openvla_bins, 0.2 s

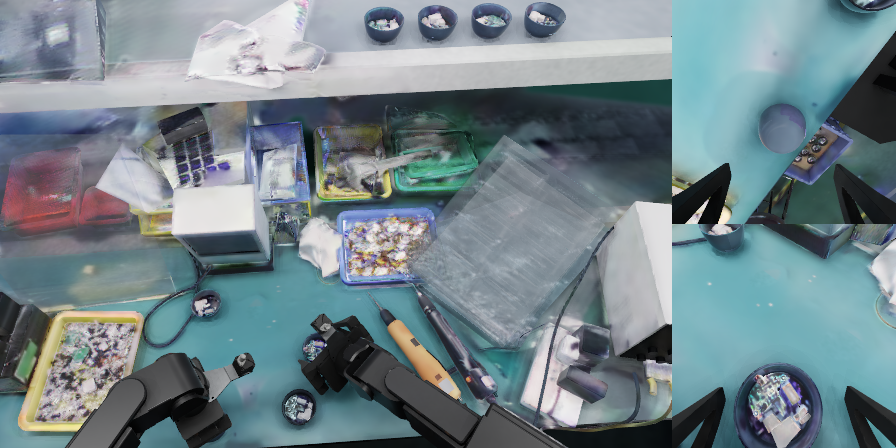R -30 231 927, -56 -7 82, 67 -63 40, 92. L -219 309 807, 0 55 84, 55 70 -45, 77. Camera 940, 0 -54 -84

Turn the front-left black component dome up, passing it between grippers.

128 128 128 128 128 128 131 127 127 128 128 128 128 200
